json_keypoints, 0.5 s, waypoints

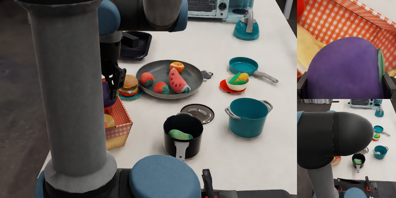R 398 241 173, -13 10 -99, -48 -88 -2, 58. Camera -405 -55 737, 80 17 -57, 20 -98 0
{"arm": {"points": [413.9, 229.5, 291.8, 416.9, 275.5, 174.3, 379.3, 206.9, 172.6]}}

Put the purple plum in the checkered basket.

{"arm": {"points": [415.1, 231.0, 235.7, 409.5, 258.9, 117.6, 390.5, 225.6, 116.8]}}
